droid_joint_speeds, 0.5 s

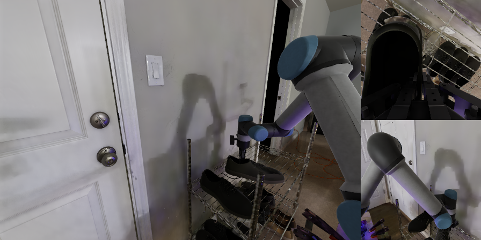R joints -212 -53 106 -145 -90 -68, 575 -206 -36, 2 -2 -100, 58 -81 3, 6. Camera 154 553 466, 79 -55 -26, -58 -81 -4

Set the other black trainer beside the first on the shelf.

[0.10, 0.02, -0.02, 0.01, -0.02, 0.59, 1.00]
